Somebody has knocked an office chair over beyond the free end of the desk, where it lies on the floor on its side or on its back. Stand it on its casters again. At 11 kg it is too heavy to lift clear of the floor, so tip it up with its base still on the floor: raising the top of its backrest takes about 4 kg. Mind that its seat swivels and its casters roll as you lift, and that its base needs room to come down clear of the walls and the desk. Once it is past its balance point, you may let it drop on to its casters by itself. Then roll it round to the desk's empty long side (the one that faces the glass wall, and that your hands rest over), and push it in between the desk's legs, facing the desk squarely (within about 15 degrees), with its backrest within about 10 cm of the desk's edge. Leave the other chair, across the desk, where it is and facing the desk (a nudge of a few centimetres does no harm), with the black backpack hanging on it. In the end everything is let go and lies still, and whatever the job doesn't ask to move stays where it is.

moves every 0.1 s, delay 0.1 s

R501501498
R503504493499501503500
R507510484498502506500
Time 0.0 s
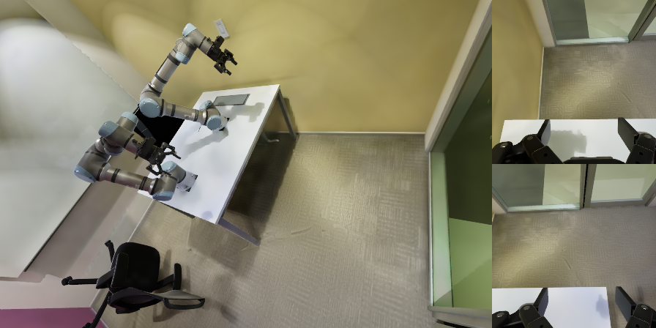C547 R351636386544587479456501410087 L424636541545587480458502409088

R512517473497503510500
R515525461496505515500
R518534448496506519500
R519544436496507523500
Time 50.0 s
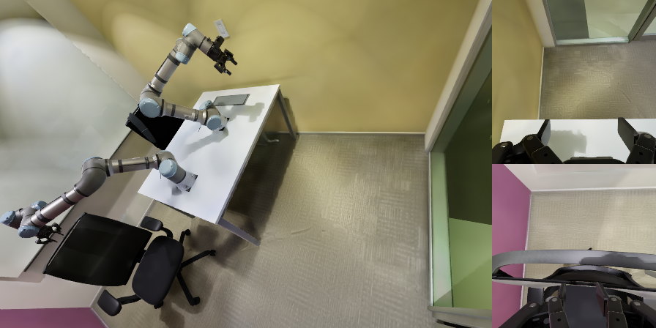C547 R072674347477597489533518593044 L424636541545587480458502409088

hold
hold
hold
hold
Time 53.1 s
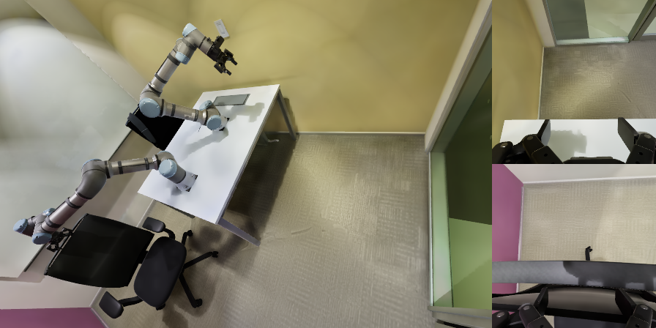C547 R076692342481598491535515592087 L424636541545587480458502409088

R519499493501502497500
R521499493501502497500
R523499492501502496500
R524499492501502496500
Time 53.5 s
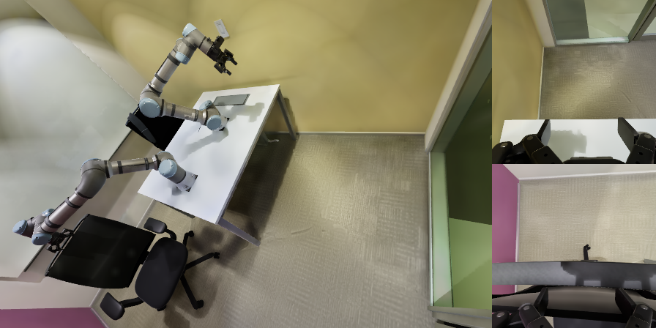C547 R080692341483598492537513592087 L424636541545587480458502409088

R525499491501503496500
R525499491501503496500
R525499491501503496500
R519499493500502497500
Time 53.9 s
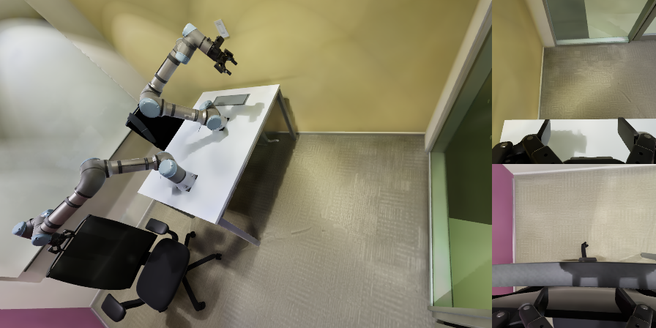C547 R086692339486599494539511591087 L424636541545587480458502409088

R519499493500501497500
R519499493500501498500
R521500493501501497500
R523500492501501497500
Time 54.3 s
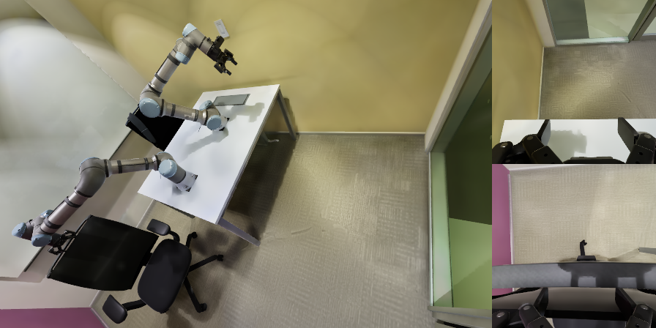C547 R090692337488599494541510591087 L424636541545587480458502409088

R524500491501501497500
R524499491501501497500
R525499491501502497500
R525499491501502497500
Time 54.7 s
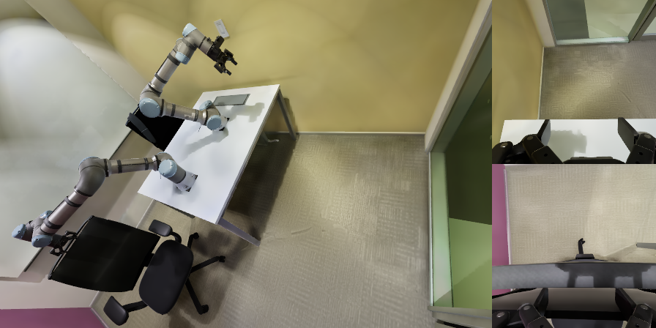C547 R096692335491599495542508590087 L424636541545587480458502409088

R519499493501501497500
R519499493
R519499493501501497500
R521499492501501497500
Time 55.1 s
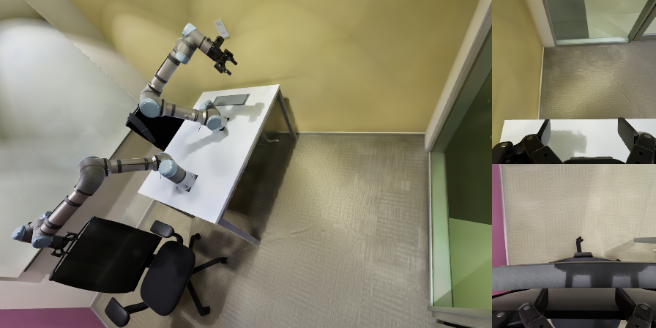C547 R101692334493600496543506590087 L424636541545587480458502409088

R523499491501501497500
R524499491502501497500
R524499491502501497500
R525499491502501497500
